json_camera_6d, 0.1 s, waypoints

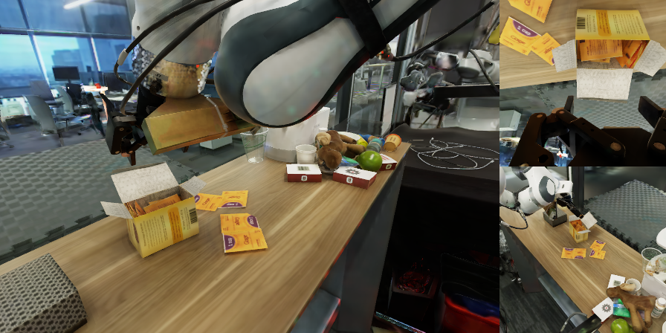R -158 -20 443, -35 56 75, -78 27 -56, 83. Camera 313, -3 -92 -38
{"arm": {"position": [-0.158, -0.020, 0.443], "rotation": [0.513, 0.787, -0.342, -0.782, 0.265, -0.563], "gripper": 0.083}}

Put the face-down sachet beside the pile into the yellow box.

{"arm": {"position": [-0.157, -0.021, 0.444], "rotation": [0.507, 0.794, -0.335, -0.783, 0.261, -0.565], "gripper": 0.083}}
